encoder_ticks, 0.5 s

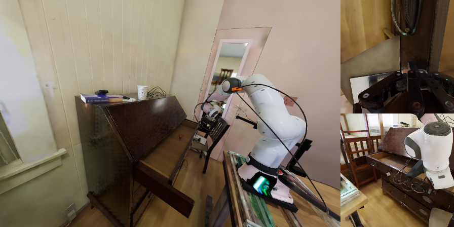R joints -46 45 -15 -104 64 147 -17, 353 -562 -48, 37 -2 -93, 93 -5 37, 0. Camera 348 584 438, 32 -89 -32, -91 -39 16
1526,2560,1872,861,2772,3722,1856,0

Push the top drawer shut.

1516,2611,1930,951,2839,3725,1841,0
